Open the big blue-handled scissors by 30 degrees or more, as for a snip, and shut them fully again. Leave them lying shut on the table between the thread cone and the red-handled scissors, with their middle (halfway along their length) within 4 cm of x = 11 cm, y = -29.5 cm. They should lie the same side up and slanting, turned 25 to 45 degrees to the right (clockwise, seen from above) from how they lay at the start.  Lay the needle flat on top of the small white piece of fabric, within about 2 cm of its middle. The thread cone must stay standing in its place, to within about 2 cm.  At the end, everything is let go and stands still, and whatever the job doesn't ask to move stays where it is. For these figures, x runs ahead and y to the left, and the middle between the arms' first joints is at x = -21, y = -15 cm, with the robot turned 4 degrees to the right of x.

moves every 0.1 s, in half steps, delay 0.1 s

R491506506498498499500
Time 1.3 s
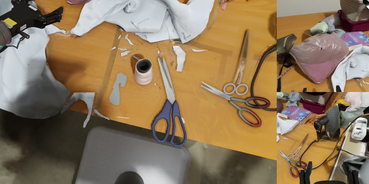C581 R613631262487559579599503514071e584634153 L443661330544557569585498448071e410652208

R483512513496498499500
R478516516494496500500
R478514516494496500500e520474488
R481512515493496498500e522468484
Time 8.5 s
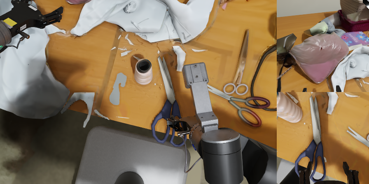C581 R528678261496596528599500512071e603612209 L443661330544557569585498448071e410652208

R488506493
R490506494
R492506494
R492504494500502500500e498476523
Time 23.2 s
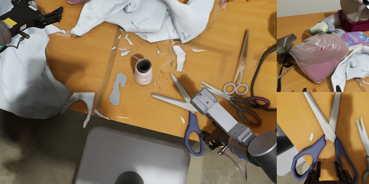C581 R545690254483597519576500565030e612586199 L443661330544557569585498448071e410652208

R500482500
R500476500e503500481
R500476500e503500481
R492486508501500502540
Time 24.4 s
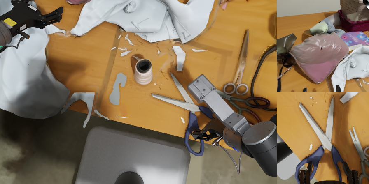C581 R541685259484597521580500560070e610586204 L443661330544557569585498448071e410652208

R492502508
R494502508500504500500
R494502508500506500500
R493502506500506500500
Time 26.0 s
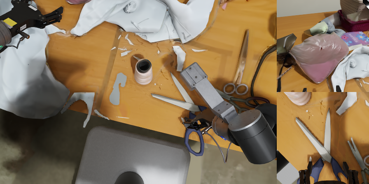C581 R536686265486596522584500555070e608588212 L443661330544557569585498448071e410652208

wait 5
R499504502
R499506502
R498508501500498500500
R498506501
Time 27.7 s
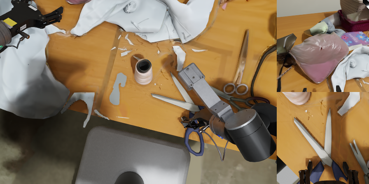C581 R536690266486596522584500555070e607589213 L443661330544557569585498448071e410652208

R499504498498498501495
R502502499499500498490
R502500499499500498490
R499500498500500500490
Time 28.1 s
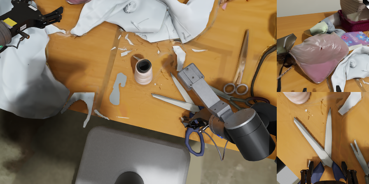C581 R536690265486597522583500555062e607590214 L443661330544557569585498448071e410652208

R499500498500500500490
R502500499500500500490
R501500498500500500490
R501500498500500500490
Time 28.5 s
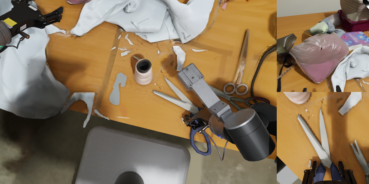C581 R536690265486597522583500555049e607590214 L443661330544557569585498448071e410652208

R500500500500500500490
R501500502500500500490
R501500502500500500490
R501500502500500500490
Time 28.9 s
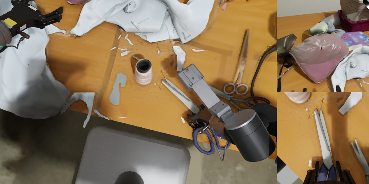C581 R536690265486597522583500555036e607590214 L443661330544557569585498448071e410652208

R500500500500500500490
R500500500500500500495
R500500500500500500495
R500500500500500500495
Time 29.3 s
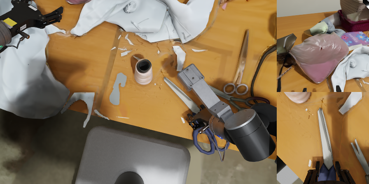C581 R536690265486597522583500555035e607590214 L443661330544557569585498448071e410652208

R500500500500500500505
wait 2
R500494500
R500486500
R499482502500506500500
R497482505502512499500
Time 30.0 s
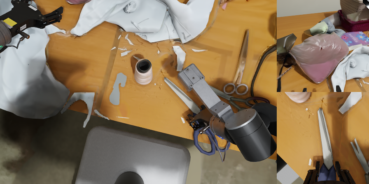C581 R536689265486597521584500554035e607589214 L443661330544557569585498448071e410652208

R493488506502524501500
R488492503501532502500
R488498501500534500500
R488500501500534500500
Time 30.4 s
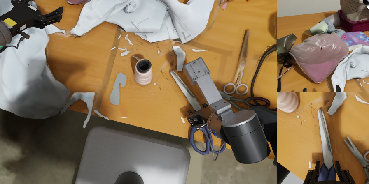C581 R536687266491597524593499537035e606590215 L443661330544557569585498448071e410652208

R488500501501536502500e490528511
R488500501501536502500e490530511
R485502500499536502500
R485502500499536502500
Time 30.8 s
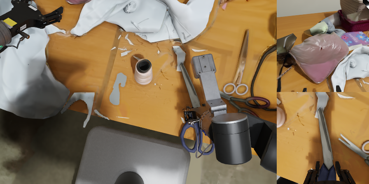C581 R535687267498596526599499511036e604594218 L443661330544557569585498448071e410652208

R488500503500536500500
R490500503498534501500
R490500503499520502500
R493500504501520502500
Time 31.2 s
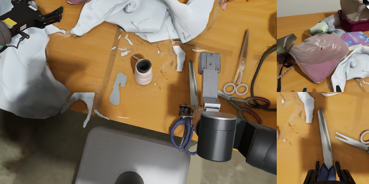C581 R533687268504597526599500487036e601598222 L443661330544557569585498448071e410652208

R495500503500528500500
R492502502500522500500
R493502504500520500500
R495504503498524501500
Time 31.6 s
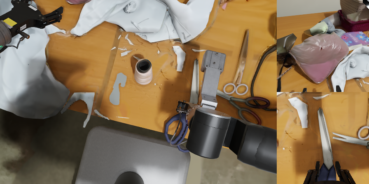C581 R533687269508596525596500471036e599600225 L443661330544557569585498448071e410652208

R493504504498520501500
R494506502500512500500
R496508499501508502500
R498508499500508500500e494494510
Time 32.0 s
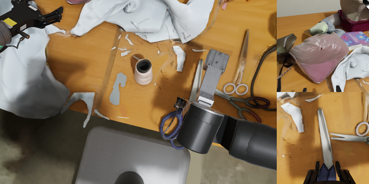C581 R532688270511596524591500460036e596602227 L443661330544557569585498448071e410652208

R498508499500506500500e493492512
hold
hold
hold
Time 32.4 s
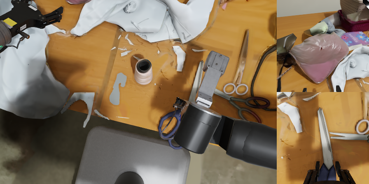C581 R532689270512596524590500457036e595601228 L443661330544557569585498448071e410652208

hold
R500504500500500500490
R500508500
R500506500500500500517
R499504498498500501517
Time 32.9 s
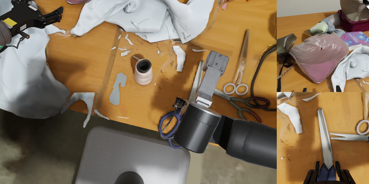C581 R532690270512596524590500457037e595601228 L443661330544557569585498448071e410652208

R499502498498500501514
hold
hold
hold
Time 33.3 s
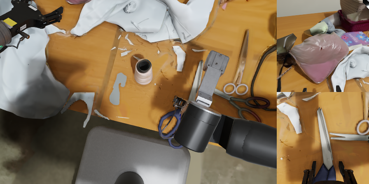C581 R532690270511597523590500457051e595601228 L443661330544557569585498448071e410652208

hold
R500494500
R500484500
R500474500
R501468502
R501478504
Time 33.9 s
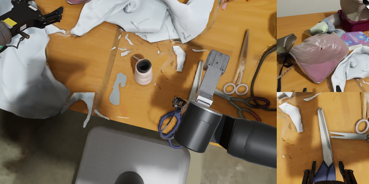C581 R531687269511597523590500457052e596600228 L443661330544557569585498448071e410652208

R503490503
R502498499
R502498499
hold
R494496502502494499500e499496502
R475494507502476499500e491488513
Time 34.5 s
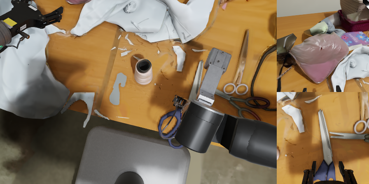C581 R531685270511597523590500457052e596599229 L443661330544557569585498448071e410652208

R446494508502454499500e481478528
R429492505500438500500e471468539
R426494493497426497500e466460544
R435496480494424493500e460454544
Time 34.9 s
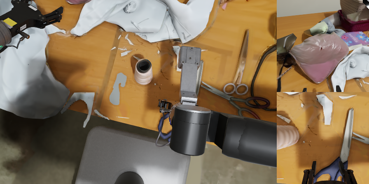C581 R520684270502597525600500492052e592595234 L443661330544557569585498448071e410652208

R450500468491426490500e460452542
R470502465491436488500e462454535
R487502468491452488500e468462527
R497502480494470491500e479476516
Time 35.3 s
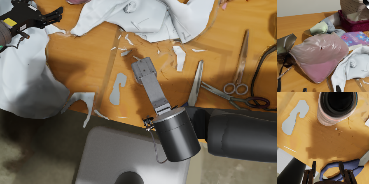C581 R511685262497598517592496540052e585587241 L443661330544557569585498448071e410652208

R501500496498488494500e489490507
hold
hold
hold
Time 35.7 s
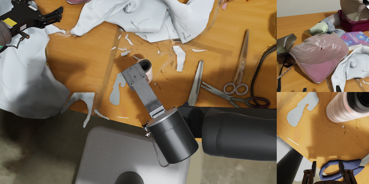C581 R510685261499599515587493548052e583584243 L443661330544557569585498448071e410652208

hold
R495500503501498502500e498500501
R480500510501490504500e491498506
R461502517504480507500e481494513
R444502521505470509500e470490519
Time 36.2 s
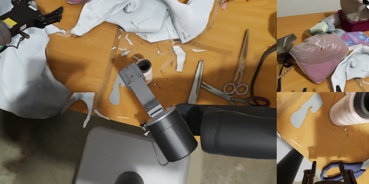C581 R507685262496599516585495552052e581584244 L443661330544557569585498448071e410652208

R436502517505462509500e463486523
R431502514502456508500e455484525
R435504505501450504500e449482526
R442506501500448500500e445480525
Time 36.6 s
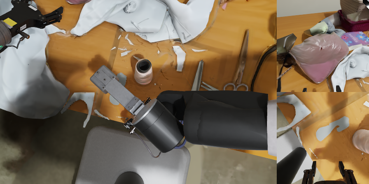C581 R494685265485598515567499575052e574581248 L443661330544557569585498448071e410652208

R455508494497448495500e440480524
R469510492495452489500e439480521
R483510490496456486500e443482518
R494510491496462485500e445482513
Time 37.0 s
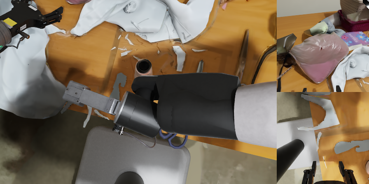C581 R485687263485599506536500593052e563578252 L443661330544557569585498448071e410652208

R505508495495468483500e451484511
R508504500497474482500e458488507
R508502500498482486500e468492504
R504502501500490492500e480494503
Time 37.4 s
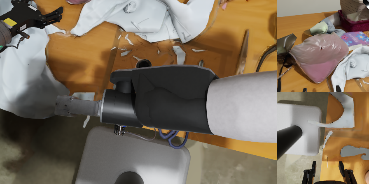C581 R486688261496600500515500599052e554575254 L443661330544557569585498448071e410652208

R504502501e492498500
hold
hold
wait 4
R500502500500500500460
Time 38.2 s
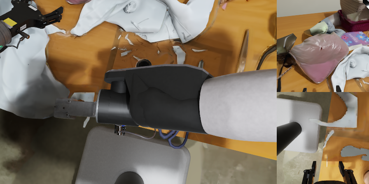C581 R487688261498600500512500599052e552574255 L443661330544557569585498448071e410652208

R502506499500500500460
R502508499500500500469
R499510498498500501487
R498510501
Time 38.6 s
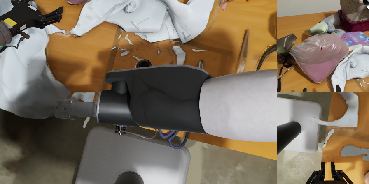C581 R487689262498600501512500599011e552575255 L443661330544557569585498448071e410652208

R498510499
R498510499
R498508499
R498508499e504516501
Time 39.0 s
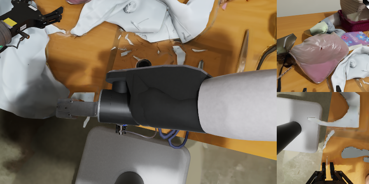C581 R487691262498600500512500599009e552576255 L443661330544557569585498448071e410652208

R498510499e504518501
R496506499
R496506501
R498506501
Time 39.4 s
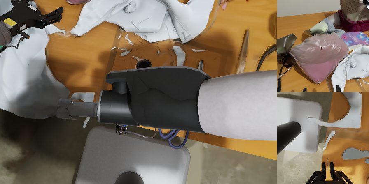C581 R487692262499600500512500599009e552578255 L443661330544557569585498448071e410652208

R498508499
R498506499
R498506499
R499504498
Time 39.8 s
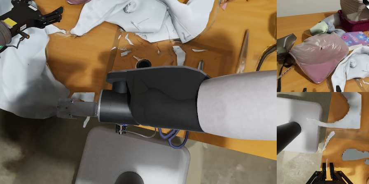C581 R487692262498600500512500599007e552578255 L443661330544557569585498448071e410652208

R499504498
R499504498
R499504498
R499504498
R499504498
R499504498
R499504498
R499504498
R499504498
R499504498
R499506498
R499506498
R499506498500500500495
R499506498500500500495
R499506498
R498504499
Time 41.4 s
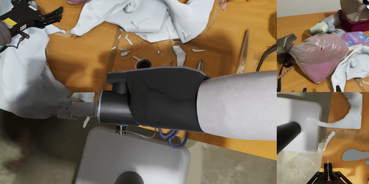C581 R487693262498600500512500599000e552578255 L443661330544557569585498448071e410652208

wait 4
R499496498
R499490498
R499480498
R498472501
R498480501
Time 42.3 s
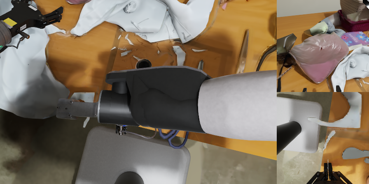C581 R487691261499600500512500599000e552577255 L443661330544557569585498448071e410652208

R498490501
R498496499
hold
hold
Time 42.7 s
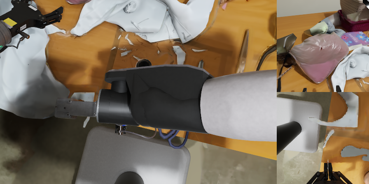C581 R487689262498600500512500599001e553576255 L443661330544557569585498448071e410652208

hold
R496500501e502500499
R487500506502496506500e502502499
R472500512501492512500e502506499
R461498517502490514500e501508502
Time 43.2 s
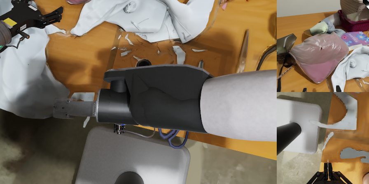C581 R485689262496600501509500600001e553576255 L443661330544557569585498448071e410652208

R452496521502486516500e499512502
R446494521503482520500e499514502
R443492519503478520500e501516502
R447490518503472520500e501518502
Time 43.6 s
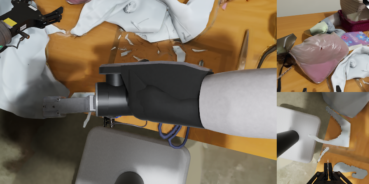C581 R475687266484599502497498600001e553578255 L443661330544557569585498448071e410652208

R451490517503468518500e501520502
R460492515502466514500e499520502
R470494512503464510500e498522501
R485498512505462505500e498522501
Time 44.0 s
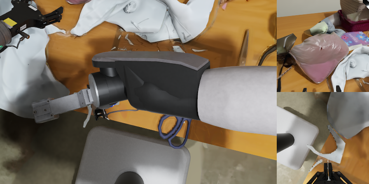C581 R467685270473596498473494596001e553581255 L443661330544557569585498448071e410652208

R499502511504460499500e498522501
R514506513505460495500e498520501
R525508516506462490500e498520501
R536510519507466486500e498520501
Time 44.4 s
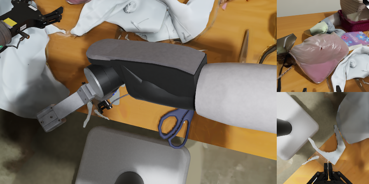C581 R468685272476597494446491583001e553585255 L443661330544557569585498448071e410652208

R542510524506470484500e498518501
R544510523505474482500e498516501
R542510524505478482500e498514501
R536508519504482484500e498512501
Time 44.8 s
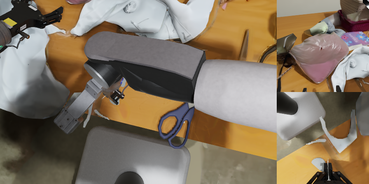C581 R477687277490599496428496569000e553588255 L443661330544557569585498448071e410652208

R527504516503488489500e500510500
R515502508502494493500e500506500
R505502503e500504500
hold
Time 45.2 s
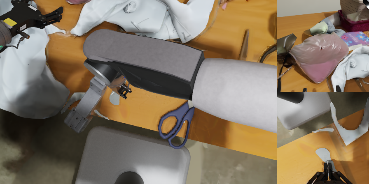C581 R482687280498600497423500564000e552589255 L443661330544557569585498448071e410652208

hold
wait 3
R500508500
R500512500
R500516500
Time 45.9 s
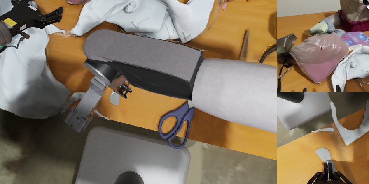C581 R482688280498600497423500564000e552590255 L443661330544557569585498448071e410652208

R500514500
R499512498
R499512498
R500508500
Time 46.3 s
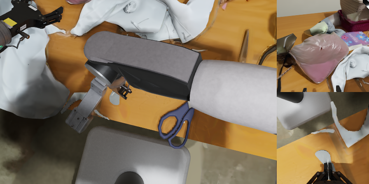C581 R482690280498600497423500563000e552591255 L443661330544557569585498448071e410652208

R500506500
R500506500
R500504500500500500510
R501500502500500500510
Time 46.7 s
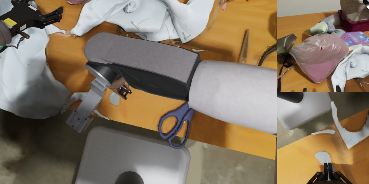C581 R482691280498600497423500564001e551592255 L443661330544557569585498448071e410652208

R500498500500500500508
R500496500
R500486500
R500476500
